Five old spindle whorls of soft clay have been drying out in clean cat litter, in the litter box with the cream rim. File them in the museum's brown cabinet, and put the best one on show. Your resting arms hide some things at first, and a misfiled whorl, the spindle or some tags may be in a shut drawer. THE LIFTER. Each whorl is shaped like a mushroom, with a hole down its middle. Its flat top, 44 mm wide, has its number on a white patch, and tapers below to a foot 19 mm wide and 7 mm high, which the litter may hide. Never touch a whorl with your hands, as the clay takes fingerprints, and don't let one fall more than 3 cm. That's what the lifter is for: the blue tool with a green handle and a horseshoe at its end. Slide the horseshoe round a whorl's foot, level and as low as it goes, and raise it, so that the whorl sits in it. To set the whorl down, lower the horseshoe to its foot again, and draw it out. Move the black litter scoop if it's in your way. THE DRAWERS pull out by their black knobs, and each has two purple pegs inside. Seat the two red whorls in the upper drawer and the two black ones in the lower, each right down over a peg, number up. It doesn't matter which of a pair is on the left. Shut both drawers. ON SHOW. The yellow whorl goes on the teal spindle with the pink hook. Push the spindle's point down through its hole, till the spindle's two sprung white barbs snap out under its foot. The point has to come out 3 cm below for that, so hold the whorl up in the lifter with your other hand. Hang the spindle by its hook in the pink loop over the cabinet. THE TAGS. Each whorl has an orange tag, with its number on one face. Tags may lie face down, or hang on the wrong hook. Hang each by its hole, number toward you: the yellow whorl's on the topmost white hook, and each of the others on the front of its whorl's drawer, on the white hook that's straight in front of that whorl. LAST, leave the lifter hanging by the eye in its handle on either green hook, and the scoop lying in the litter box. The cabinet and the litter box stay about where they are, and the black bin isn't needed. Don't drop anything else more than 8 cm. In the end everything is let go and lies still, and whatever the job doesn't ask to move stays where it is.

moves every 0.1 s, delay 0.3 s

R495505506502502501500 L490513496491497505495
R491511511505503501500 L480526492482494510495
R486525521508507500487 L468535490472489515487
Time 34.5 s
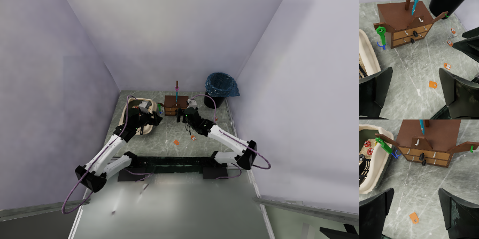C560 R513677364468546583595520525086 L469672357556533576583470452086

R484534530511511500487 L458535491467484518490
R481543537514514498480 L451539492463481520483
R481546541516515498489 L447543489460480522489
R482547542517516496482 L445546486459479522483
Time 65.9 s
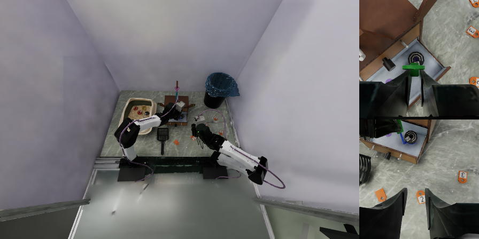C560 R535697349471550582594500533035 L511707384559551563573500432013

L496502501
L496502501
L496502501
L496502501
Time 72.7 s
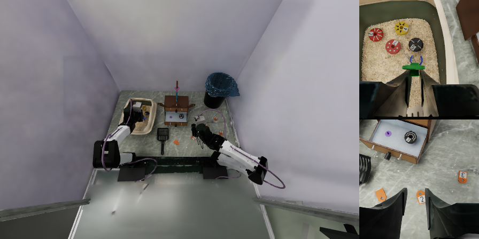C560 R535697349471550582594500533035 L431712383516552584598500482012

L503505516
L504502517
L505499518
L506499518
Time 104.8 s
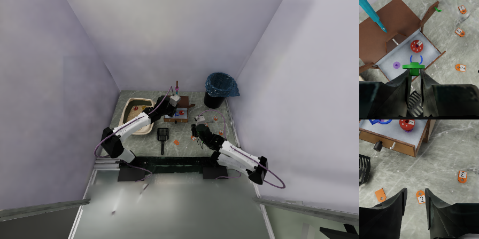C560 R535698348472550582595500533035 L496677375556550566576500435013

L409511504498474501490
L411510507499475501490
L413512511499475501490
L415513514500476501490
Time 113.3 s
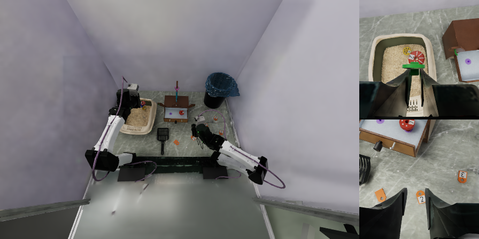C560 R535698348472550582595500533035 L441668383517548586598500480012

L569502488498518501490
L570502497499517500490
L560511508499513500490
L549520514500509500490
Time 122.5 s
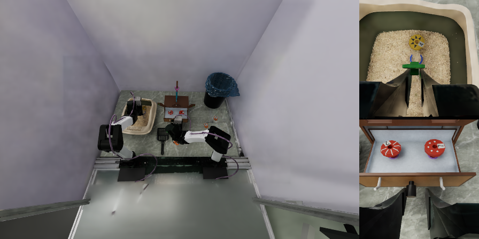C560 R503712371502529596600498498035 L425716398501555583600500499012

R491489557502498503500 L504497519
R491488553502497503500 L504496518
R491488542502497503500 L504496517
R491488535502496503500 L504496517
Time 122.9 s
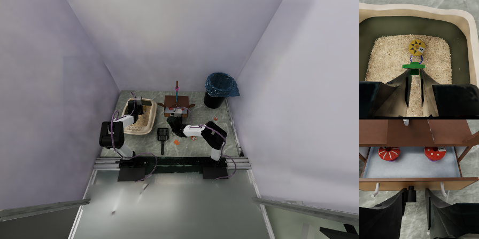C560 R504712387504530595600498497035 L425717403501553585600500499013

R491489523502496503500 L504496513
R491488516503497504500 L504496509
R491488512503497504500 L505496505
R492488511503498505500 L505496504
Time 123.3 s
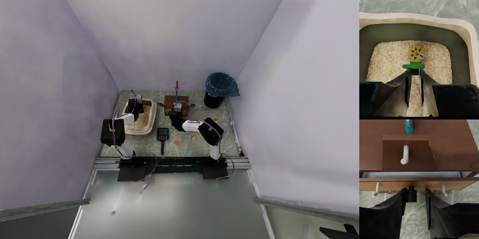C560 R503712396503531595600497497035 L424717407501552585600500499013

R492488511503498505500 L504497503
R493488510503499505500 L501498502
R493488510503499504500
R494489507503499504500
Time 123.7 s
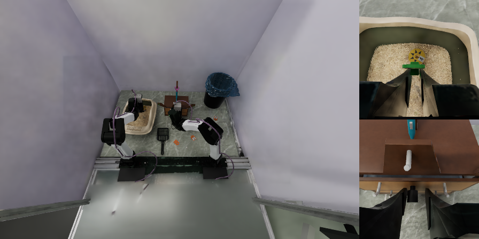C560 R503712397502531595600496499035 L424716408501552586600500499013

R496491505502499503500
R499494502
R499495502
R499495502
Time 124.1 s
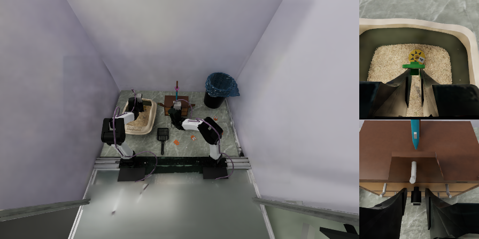C560 R501711399501530595600499500035 L424716408501552585600500499013

R499495502
R499495502
R499495502
R499495502
R499495502
R499495502
R499495502
R497495491 L500495500
R496495479 L500491501502500500490
R490498463499495503500 L500488501
R485500448497490504500 L500486500503500500490
R497482448493477507500 L500486500503500500490
R511462458491466509500 L500487499503500500490
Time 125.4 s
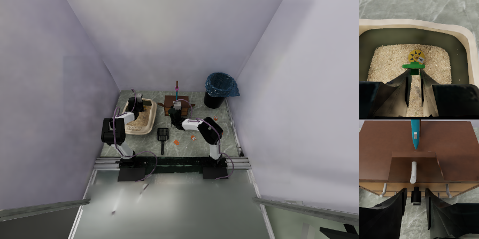C560 R501711398499529596600500501035 L425716408501552585600500499013

R521444474493456511500 L500487499503500500490
R528439487496452510500 L500487499503500500490
R522457493499448505500 L500479499505500500490
R511481491500444500500 L500471499507500500490
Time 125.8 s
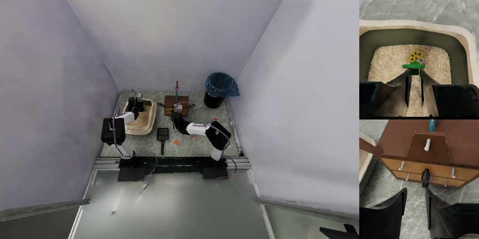C560 R501698387472530591596512525036 L425715409501552585600500499013

R499495498503444497500 L500467495504500500490
R493489507509444499500 L500467491500500500490
R487487517513450499500 L500455491
R487489523516455500500 L500441493497500500490
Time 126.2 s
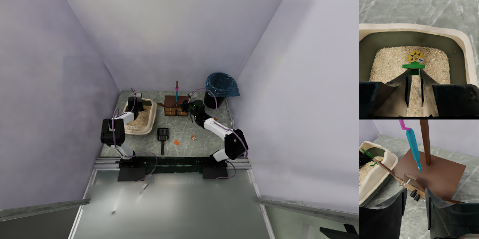C560 R514679396433518572574515565036 L425710408501549587600500499013

R485491513514463500500 L500436494
R486493504512470501500 L501439493
R488497492506479500500 L500461489495500500490
R490500488503486500500 L500482486492499500490
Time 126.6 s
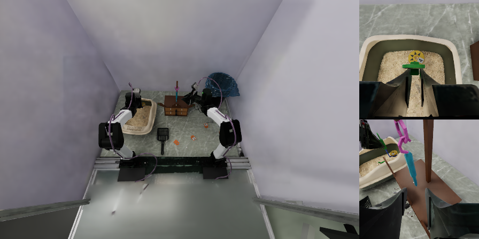C560 R513674408413509548548505587036 L425694409501548587600501498013

R493505489499492499500 L499498487492499500490
R496508491497496499500 L499503489494499500490
R497510494496498499500 L499502492497499500490
R497510495495498499500 L499499495
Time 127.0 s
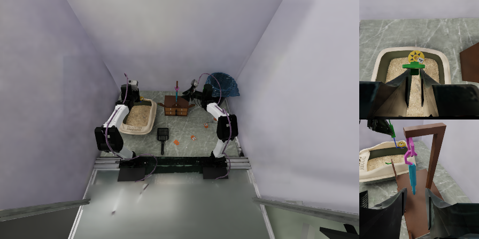C560 R511671407406504534533496594036 L425683408502550586600501498013

R498510495495499499500 L499496497
R498510496495499499500 L499496498
R498510497495500499500 L499496498
R498509497496500499500 L499495498
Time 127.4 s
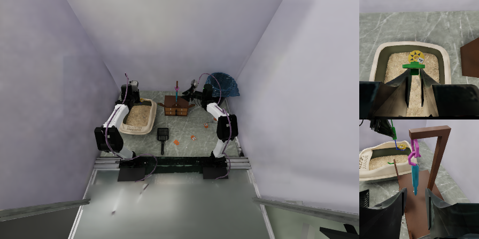C560 R511671407405504532532496595036 L425684407502553585600500498012

R498508497497500499500 L499495498
R499506498 L499497499
R500505499
R500504500 L500502500
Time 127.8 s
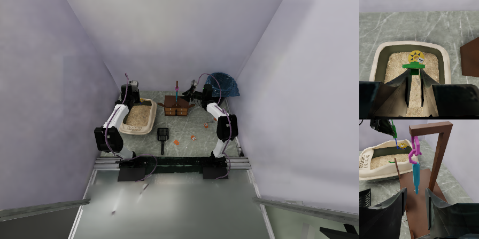C560 R511672406405506532532498595036 L425683406502553585600501498012

R500503500 L500503501
L500503501
L500503501
L500503500
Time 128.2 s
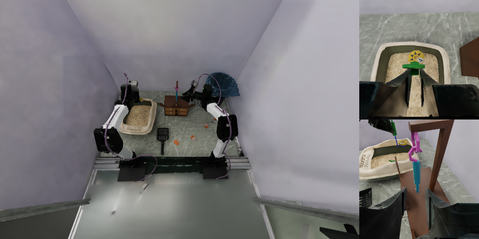C560 R511674406405507532532500595036 L425682406501552585600501498012

L500503500
L500503500
L500502500
L500502500
R489500502 L500502500
R478500505 L500502500
R473500507 L500502500
R474497510 L500502500
R481489513503502502500 L500502500
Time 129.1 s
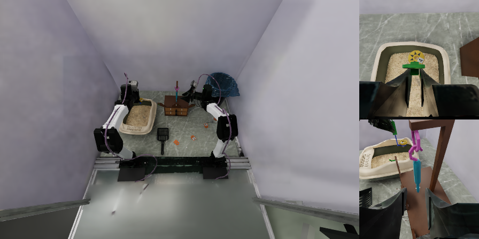C560 R509675406405507531531500595036 L425682406501552585600501498012

R485484514503502502500 L500502500
R491483512503502502500 L500502500
R495484509503502502500 L500502500
R497485505502502502500 L500502500
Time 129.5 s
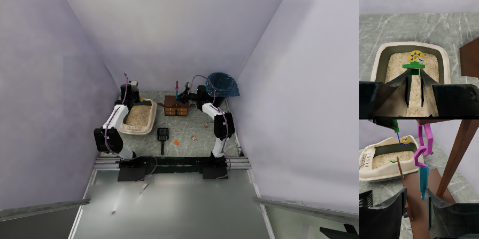C560 R501678407405509529530501596036 L425682406501552585600500498012

R498486505502502502500 L500502500
R498486504502501502500 L500502500
R498486504
R499487504
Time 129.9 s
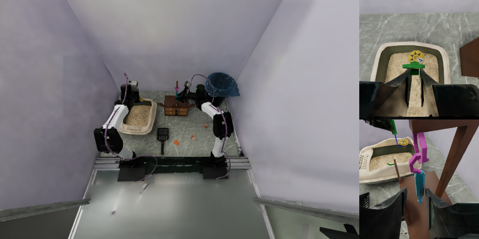C560 R500678408405509530530501595036 L425682406501552585600500498012

R499490503
R500495502
R500498501
hold
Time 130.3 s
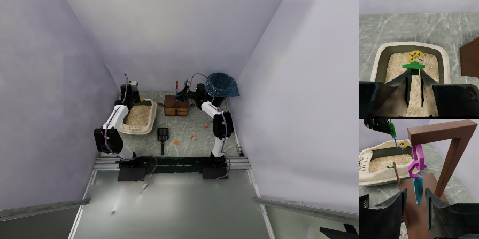C560 R500675409405507531531500595036 L425682406501552585600500498012

hold
hold
hold
hold
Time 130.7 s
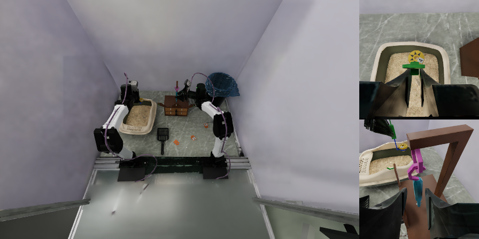C560 R500674409405507531531500595036 L425682406501552585600500498012

hold
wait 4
R500500500500500500465 L507497492500505499490
R500500500500500500465 L514494483500510499490
R500500500500500500478 L525488467500518499490
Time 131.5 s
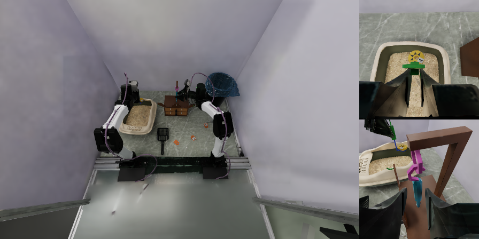C560 R500674409405506531531500595036 L425683406501552585600500498012

R500500499500500500487 L536477454501525500490
R500500498500499500487 L546469445503533500490
R500500498500499500487 L554469441504537501490
R500500498 L560483442502541501490
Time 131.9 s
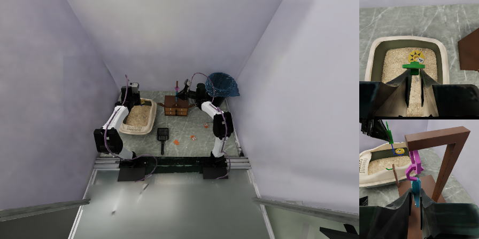C560 R500674409405506532532500595014 L429685400509555583599498490012

L563496443500543502490
R500497499 L567508449499544502490
R500494499 L568513453499545502490
R500491499 L570518460500545501490
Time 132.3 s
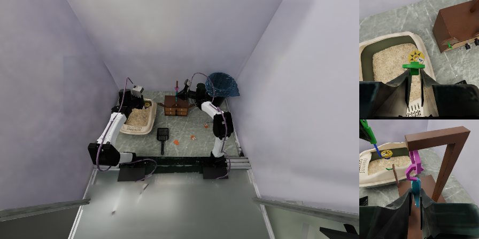C560 R500674409405506532532500595014 L445676385536551578591500458012

R500488498 L570520467502544500490
R500490498 L563524476502540499490
R500494497 L557526484502536499490
R500495493 L543517491503528498490
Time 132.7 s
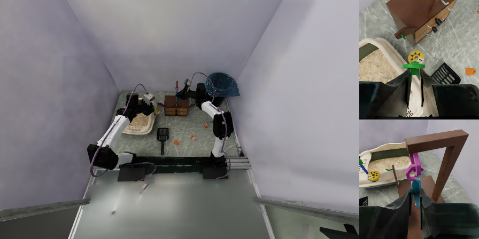C560 R500673410405506532532499595014 L465682374563554556567500425012

R501496489 L533507495505522497490
R501495484 L521496496506515496490
R501495479 L514489498506510496490
R509491478 L510486498506508496490
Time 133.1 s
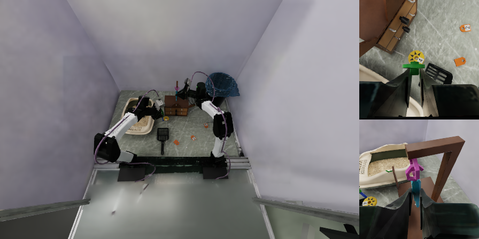C560 R500672410405506532532499595014 L478693370574557535544496410012

R518484481 L508488498505507497490
R528480483500500500490 L507488498504506497490
R537479486 L507489498504506497490
R536475482498505499490 L506489498503505497490
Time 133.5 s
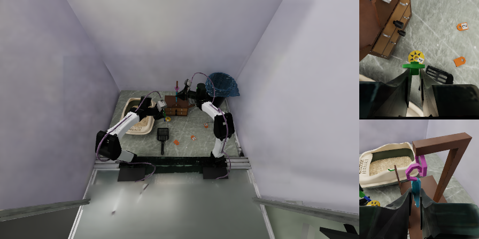C560 R500671406405506532532499595014 L480693370576556533541498409012

R528473474498508499490 L505490499503504497490
R509478450497511499490 L503491500502502498490
R497484434497515499490 L502494501
R487496422496517500490 L500496501
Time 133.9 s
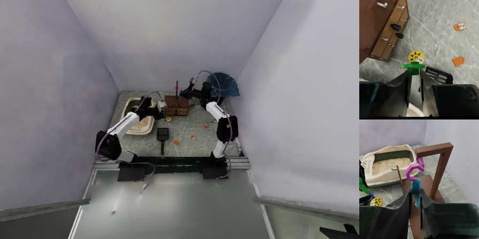C560 R509664404406505534534498594014 L481692370579554530536499407012

R483504420496518500490
R485513434496517500490
R487521449495516500490
R486527479495515499490
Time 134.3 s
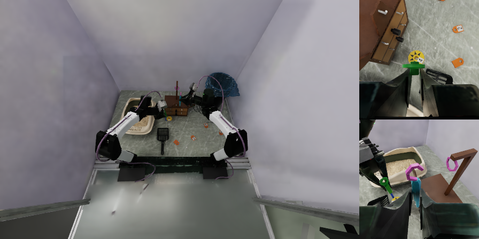C560 R504658378409504542541497591014 L482690370580552530535500406012

R485530502494514499490
R484526520496512499490
R484523526498510500490
R485518523500507501490
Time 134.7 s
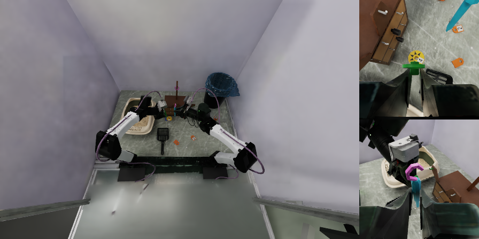C560 R496662362412506547547499588014 L482690370580552530535500406012

R486508518502505503490
R488500514503504504490
R489497512504503505490
R490497512503503504490
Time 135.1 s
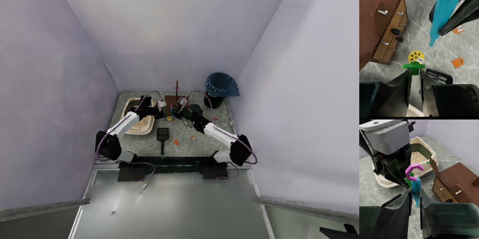C560 R491673369415512552552501585014 L482690370580552530535500406012

R489498511503503504490
R493494509503503504490
R496490506503502504490
R499486505503502504490
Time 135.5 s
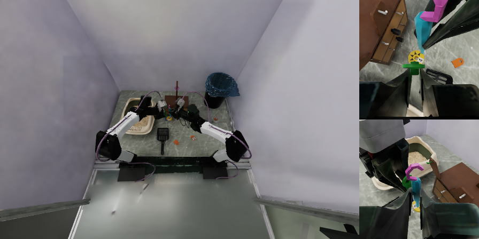C560 R487676372416511553553501585014 L482690370580552530535500406012

R500486504503502504490
R500487504503502504490
R500489504503502503490
R501490503502502503490
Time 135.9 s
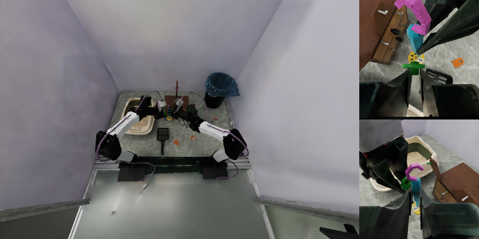C560 R486677372416510553553501585014 L482690370580552530535500406012

R501493502
R501496501
R501498500
hold
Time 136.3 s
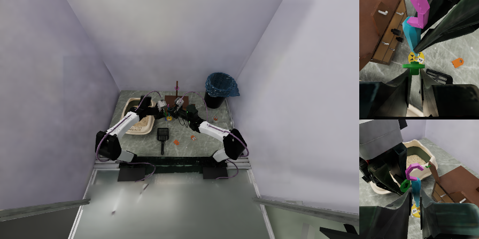C560 R486675373416507554554500584014 L482690370580552530535500406012

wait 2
R500505499
R501511499
R501517499
R502524499
R503528499
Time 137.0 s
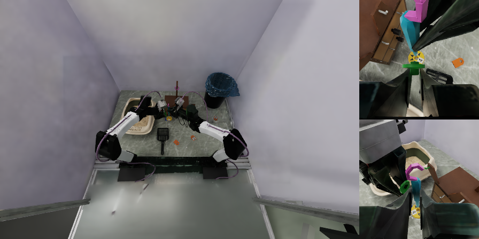C560 R486673374416505555555500584014 L482690370580552530535500407012

R502527499498500497490
R501522499498500497490
R501519498498500497490
R502523499497500497490
